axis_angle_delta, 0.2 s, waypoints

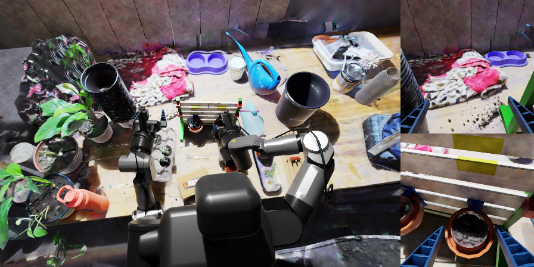R 483 -106 132, 77 11 -63, 14 -99 0, 71. L 535 222 237, 96 -13 -23, -13 -99 0, 101. Camera 19 30 1137, 39 -2 -92, -9 -100 -2

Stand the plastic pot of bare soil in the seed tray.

right position: 0.9 0.0 -1.0; rotation: -0.19 0.93 0.32 0.2; gripper: 6.8
